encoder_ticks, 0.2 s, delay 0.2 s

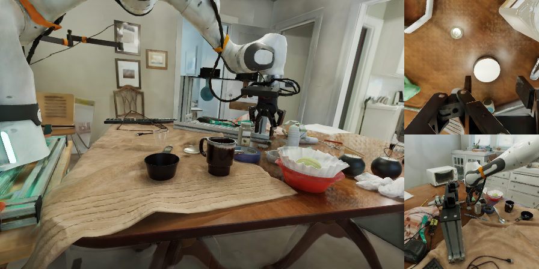R joints -8 53 1 -69 1 126 -27, 772 -90 63, 6 2 -100, -33 95 0, 55. Camera 195 -650 210, 46 86 -22, 89 -46 8
1957,2654,2061,1266,2055,3477,1740,55

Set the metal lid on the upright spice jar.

1957,2705,2060,1293,2055,3501,1739,55
